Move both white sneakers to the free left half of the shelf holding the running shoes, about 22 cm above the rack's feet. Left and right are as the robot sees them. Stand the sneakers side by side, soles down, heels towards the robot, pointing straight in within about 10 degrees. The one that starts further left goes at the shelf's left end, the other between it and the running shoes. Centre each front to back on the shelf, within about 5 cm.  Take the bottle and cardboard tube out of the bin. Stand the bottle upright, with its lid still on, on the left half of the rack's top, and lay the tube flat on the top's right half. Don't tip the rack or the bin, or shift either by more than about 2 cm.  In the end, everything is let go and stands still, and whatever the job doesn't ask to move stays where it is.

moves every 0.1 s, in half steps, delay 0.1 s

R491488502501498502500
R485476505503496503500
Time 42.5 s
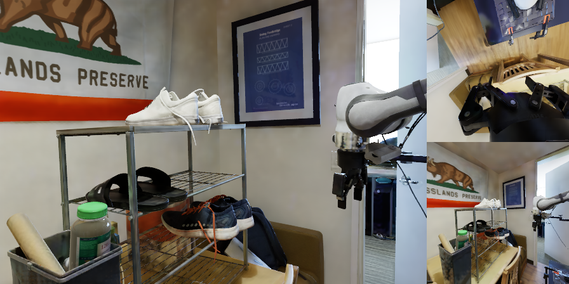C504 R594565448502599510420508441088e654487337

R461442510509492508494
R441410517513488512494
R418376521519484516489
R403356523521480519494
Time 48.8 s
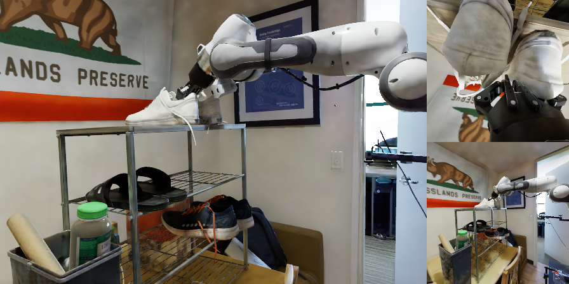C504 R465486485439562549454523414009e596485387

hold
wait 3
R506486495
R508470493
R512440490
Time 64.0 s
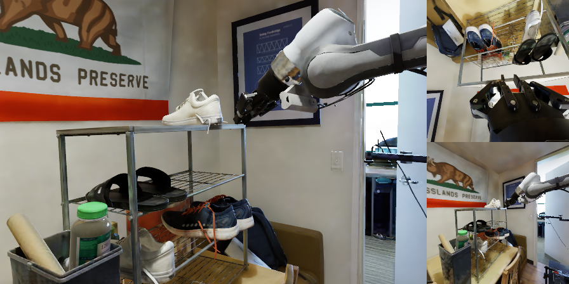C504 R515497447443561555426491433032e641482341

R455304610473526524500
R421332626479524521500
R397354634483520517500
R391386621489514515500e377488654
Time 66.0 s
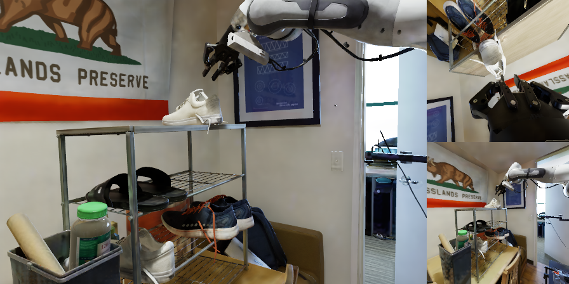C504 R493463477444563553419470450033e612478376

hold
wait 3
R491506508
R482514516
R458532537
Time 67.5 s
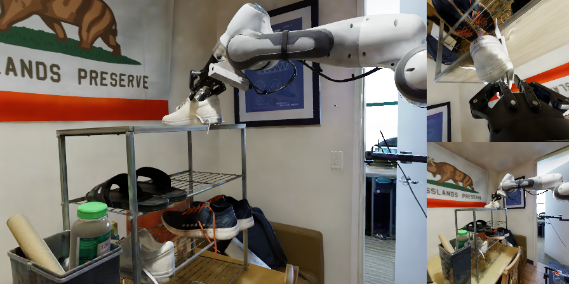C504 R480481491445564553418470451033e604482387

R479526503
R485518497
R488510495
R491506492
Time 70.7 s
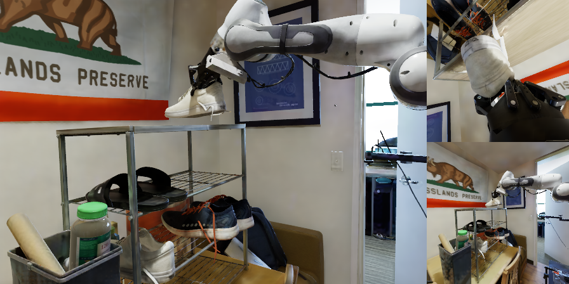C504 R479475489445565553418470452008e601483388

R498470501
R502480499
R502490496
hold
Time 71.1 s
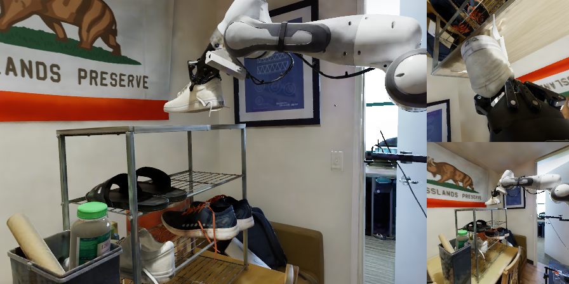C504 R478471489444563554418469451008e600484390

R500504497
R500504497
R502504499
hold
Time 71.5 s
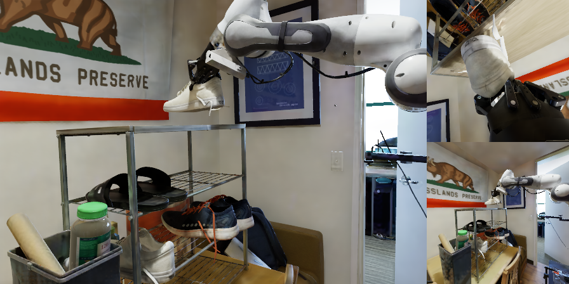C504 R478470489444563554418470451008e600484390

R503504500
hold
hold
hold
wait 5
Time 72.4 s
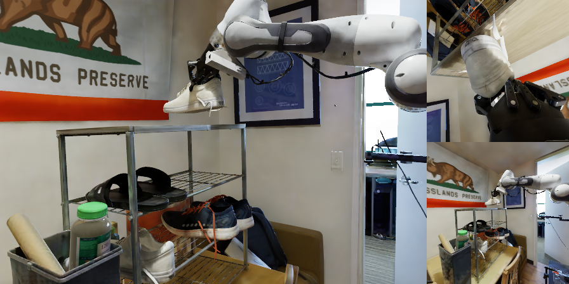C504 R478471489444563554418470451008e600484390

R502496499
R502496499
R514496488
R524496479503500503493
R556496452502498506493
R583496425504494507493
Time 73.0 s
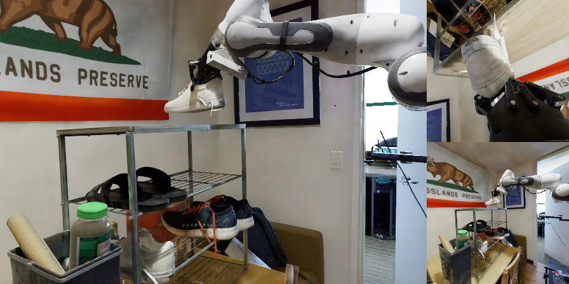C504 R480471488444563554418470450008e603483387

R618502395505492509493
R645506377505494509493
R663518367505494509493
R671526365502496509493
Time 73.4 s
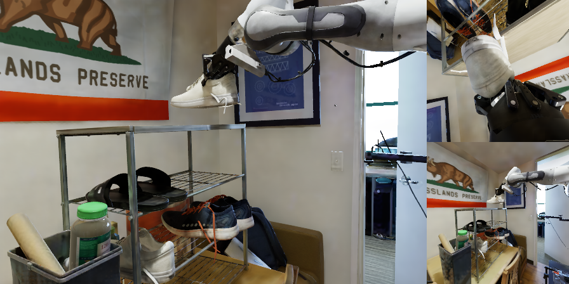C504 R492468475440559553422470445008e616478371

R671536368502494509493
R663542367502492509493
R650556368498490507493
R640568368497490505493
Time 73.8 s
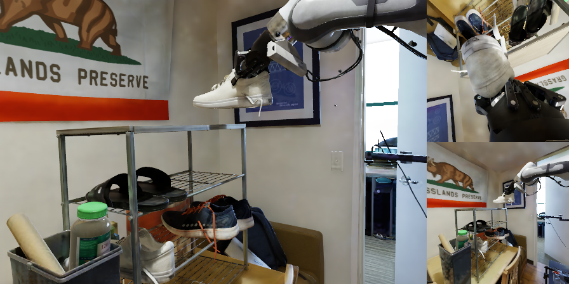C504 R515472456438558553423471443008e636480347

R614590381492488499493
R590608390488486495493
R559634404482486489493
R535650415478486484493
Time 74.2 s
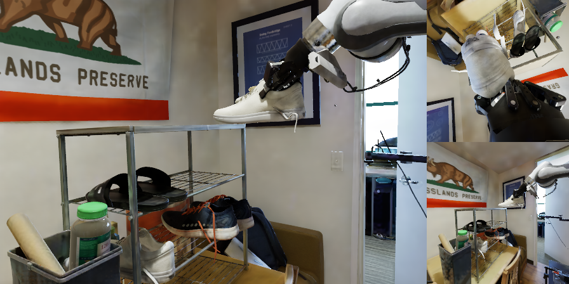C504 R531486439439562550424474440008e652489332

R509660428480486483493
R489664435480486483493
R469662445481488484493
R452658454483490486493
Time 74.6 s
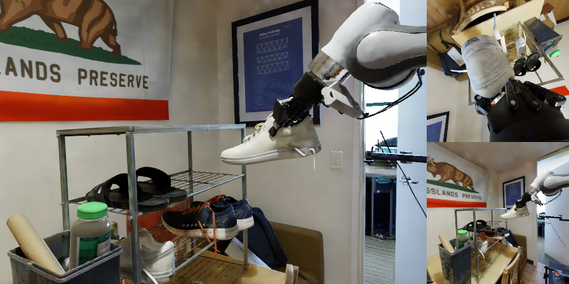C504 R534513429446573541424479438008e658494328

R433650468485492492493
R419646480486492496493
R404638493490494504493
R395632501494496511493
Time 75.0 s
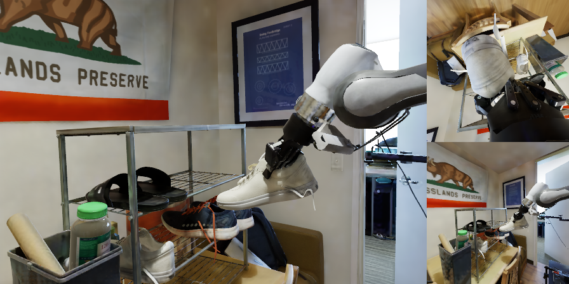C504 R528539424451580536426484435008e655490331

R384620516499498520493
R375612526502500527493
R368598537505502530493
R363590547505504530493
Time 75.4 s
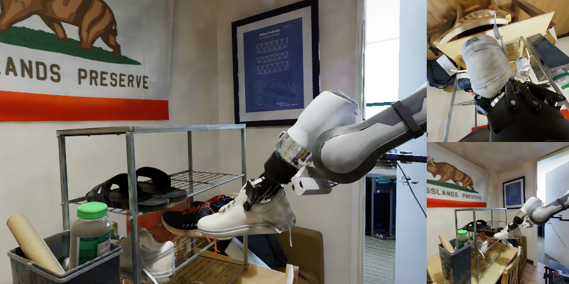C504 R514559426445575537429482432008e641482342

R367574554501504526493
R371560564500506521493
R382534565497506518493
R391514563496506517493e389508598
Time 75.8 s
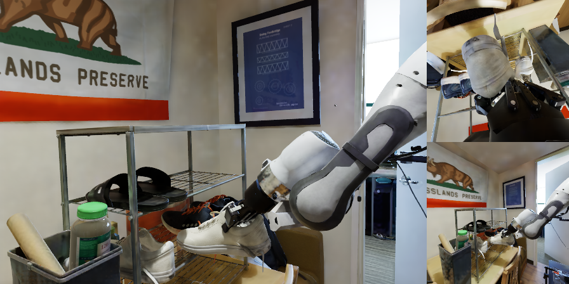C504 R500573431440569540431480431008e620477357

R404500557496504517493
R413490552497502515493
R407490554499502517493
R396498561499502517493e432538654
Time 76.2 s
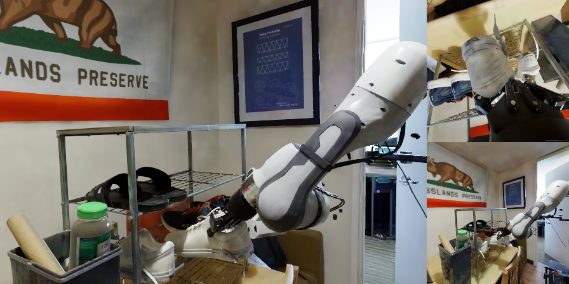C504 R491577438437566541431478431008e607479369

R382514565500502518493
R377528572502504517493
R382532578500506516493
R387530577502506514493
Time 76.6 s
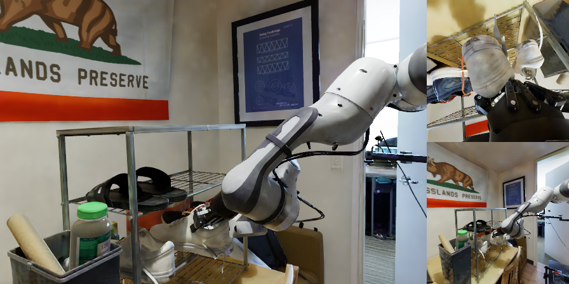C504 R478577444432561542434474430008e599484386

R390522571502504511493
R394512567502504509493e416562541
R410506554501504507493e428548515
R425500541502504506493
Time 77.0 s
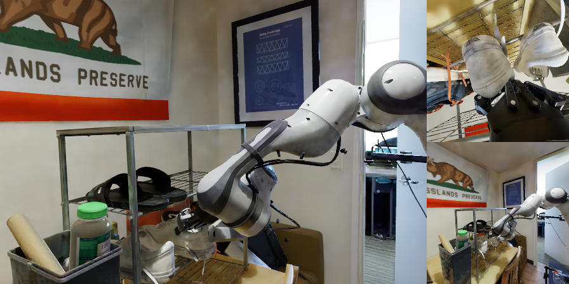C504 R466581453431558543434472430008e590492398

R445496521
R459496514
R472496511
R479498510
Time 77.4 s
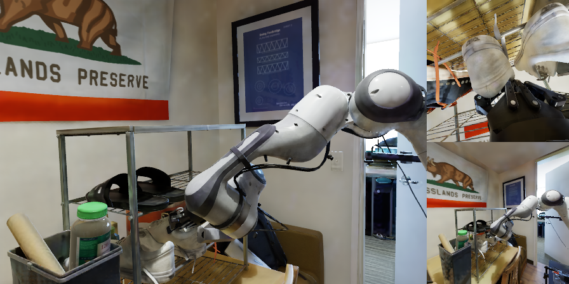C504 R460582456430556544433472431008e584495399

R481500509
R482500507
R483500504
R487502503
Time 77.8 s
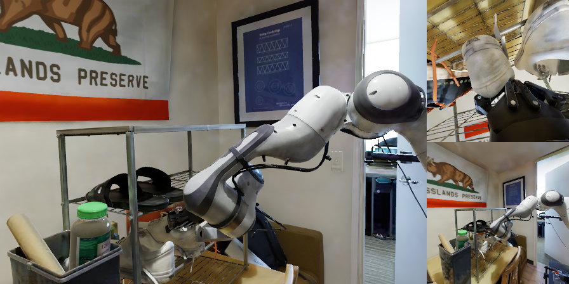C504 R459581457430556544434472431008e584496399

R493502501
hold
hold
hold
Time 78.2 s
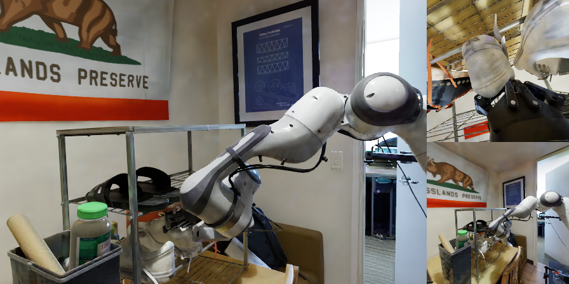C504 R457581457430556544434471431008e582496399

hold
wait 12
R503506500496500498493
R503514500493500498493
R501518502490500498493
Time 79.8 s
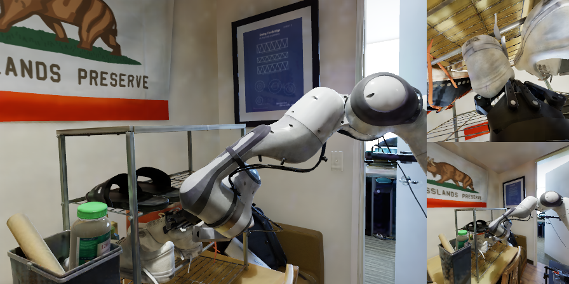C504 R457582457430557544433471431008e582496399

R500518503490500498493
R497510503493500498493
R495502504
R494500502
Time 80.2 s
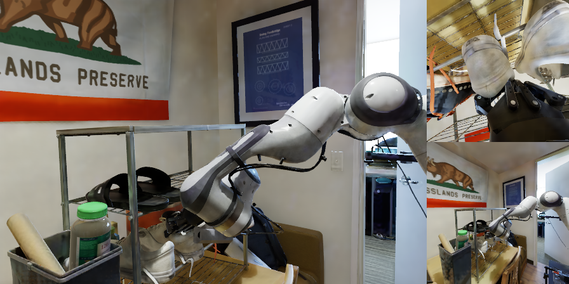C504 R458585457431560541433469433008e582497399

R496500501
R496500501500500500517
R496500501500500500517
R498500501500500500516
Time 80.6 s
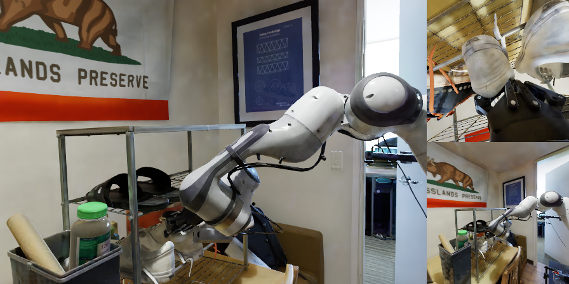C504 R457584457431560541433469433012e582496398

R500506500499500498507
R505516496
R505518496
R505514496
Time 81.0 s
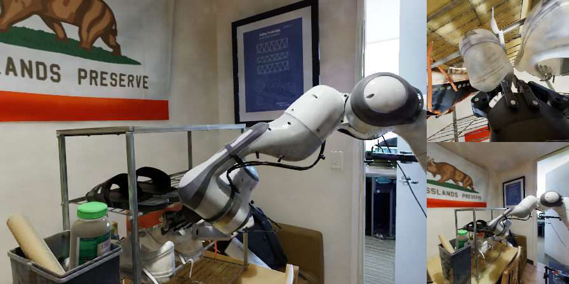C504 R457583458431559541433469433024e582496398

R503512497
R503510497
R504510499
R502508499
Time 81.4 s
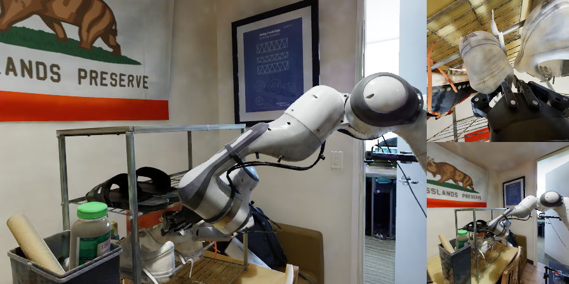C504 R457584457431560541433469433024e582496398

R502506499
hold
hold
hold
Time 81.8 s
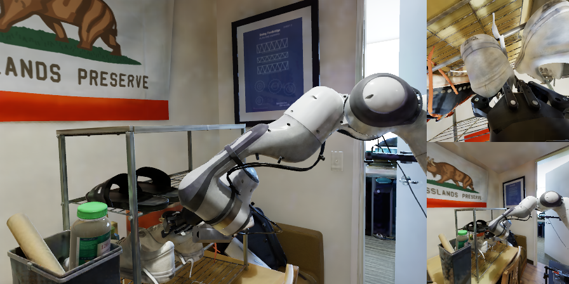C504 R457585457431560541433469433024e582496398

hold
R510490494
R521480487
R542462475
R561444463
R586430452499500498500
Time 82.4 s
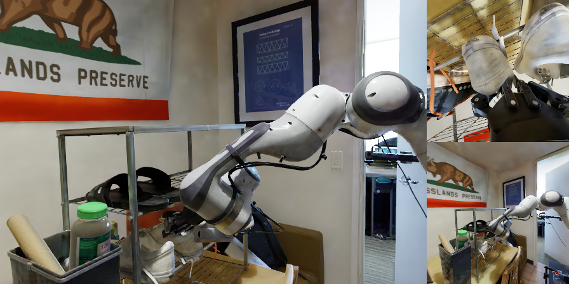C504 R459584456431560540433470432024e584495396

R603424445497498497500
R609440443492494491500
R608460444490492485500
R596474452490492485500
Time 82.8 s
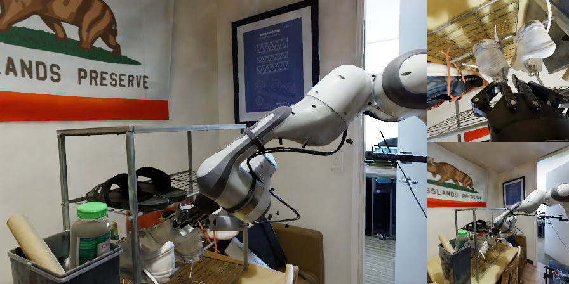C504 R469575450431562539434471430024e594486389

R581480459493494485500
R570482455493494485500
R565482449491494484500
R571472423490494477507
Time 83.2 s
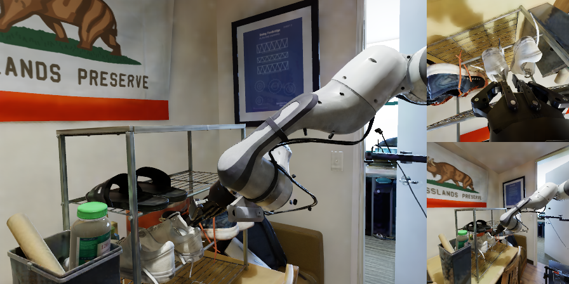C504 R478572445434567533437473428024e603480377

R578462401488496471507
R560440377491502468514
R537422359497506469509
R505416359503512473517
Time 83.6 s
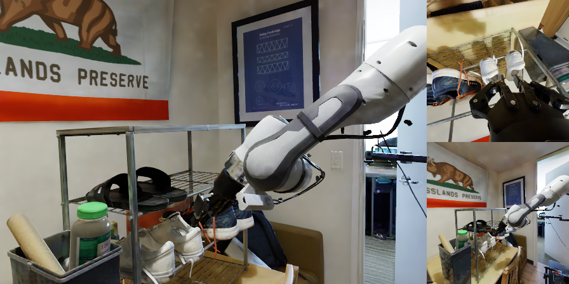C504 R483567429441577525438476426036e613478364

R479418365507516475509
R450418382510520481516
R430418394511524485508
R410418406512526490516
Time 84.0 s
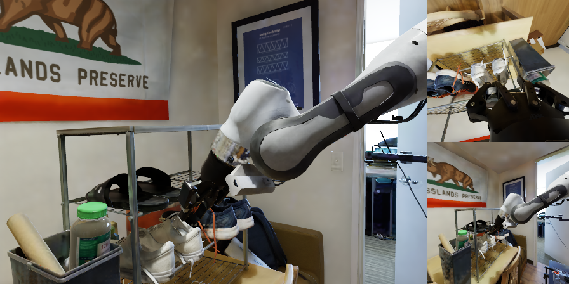C504 R479555405451582529433485428054e617479347

R399416410513526494509e434508509
R394418420516524497515e423508524
R389420427515522503508
R385422441519522510513
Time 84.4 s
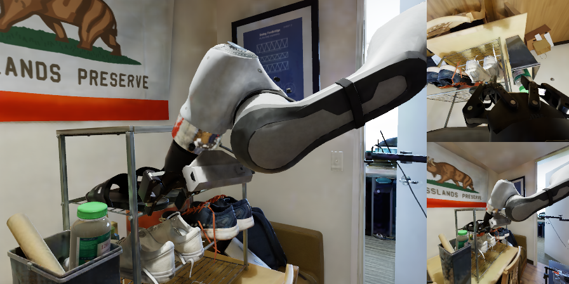C504 R466546388458581541426495433071e610482343

R384422452526522515507
R387432473541522523511
R387448492556522531505
R404474514563520533506
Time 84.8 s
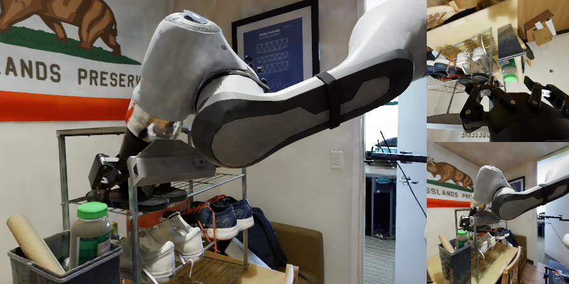C504 R450536379456574551422496438085e598487338

R413490531563516536500
R431494536550512531500
R448490537539508524500
R464480529526504517500
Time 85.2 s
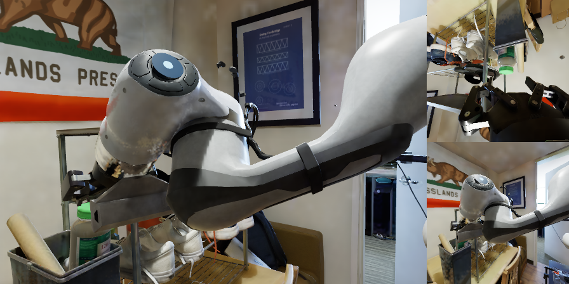C504 R441537381452553570418501443088e590498323

R473476518516502515500
R478474511508500512500
R480476507506500510500
R481480506505498509500
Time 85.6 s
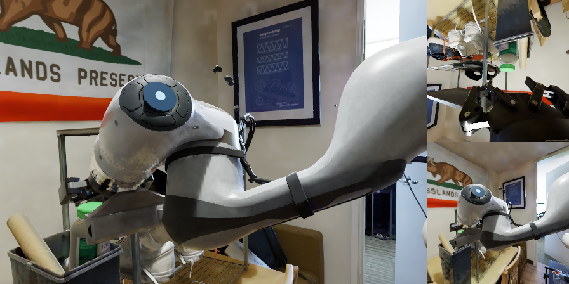C504 R439537383452546574417502445088e588503319

R480480504505498509500
R483486504504500507500
R487490503
R490496501
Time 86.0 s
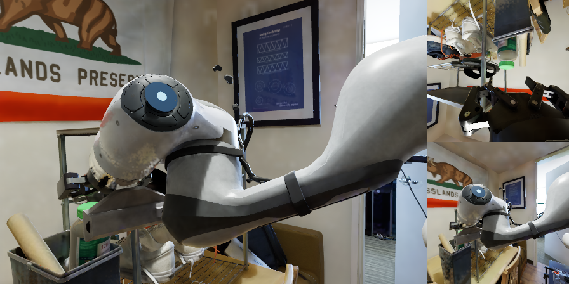C504 R438535384450544575417501444088e588503319

R493500498
R497504497
R497504497
R500504497
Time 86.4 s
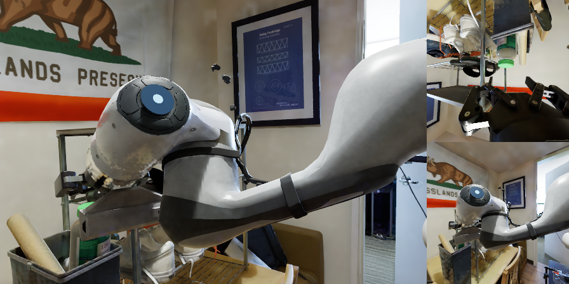C504 R437534384450542575417500444088e587504319

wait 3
R495510510
R487520519499504498500
R473538539496508498500
R462550554497512500500
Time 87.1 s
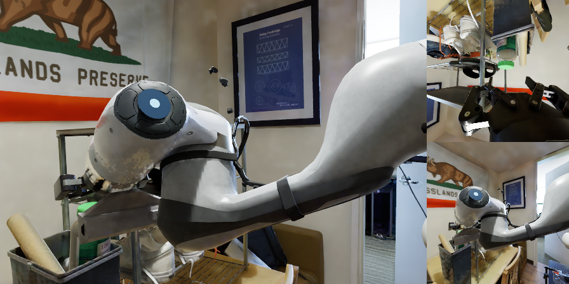C504 R436536386450543575417500445088e585505320

R459554562499512498500
R459554562500510500500
R464544547500508500500
R469532535
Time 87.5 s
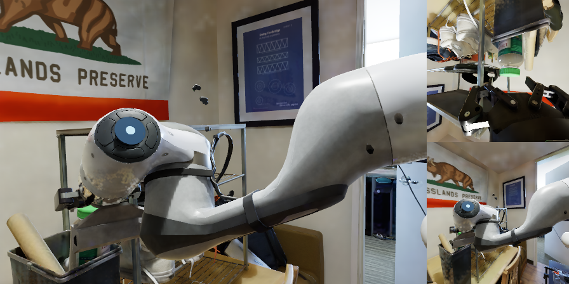C504 R431544396455544578414501449088e577508324

R473520521
R478514514
R484508503
R487504498
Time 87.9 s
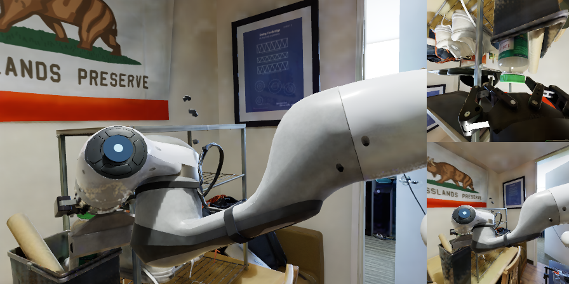C504 R428548401456543579413502451088e572512326

R492502494
R493500492
R495500491496498501460
R496502493496498501460
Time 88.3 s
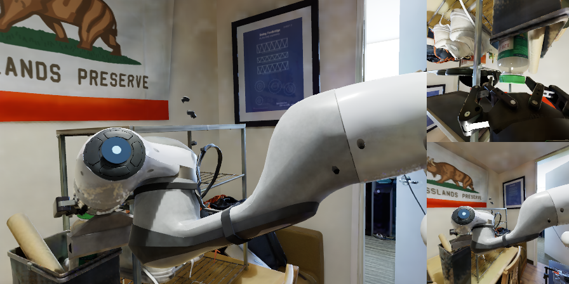C504 R427548401456543579413501451087e571512326

R496500495497498500460
R497500497499498498460
R499500498502498499460
R500498500502498499460
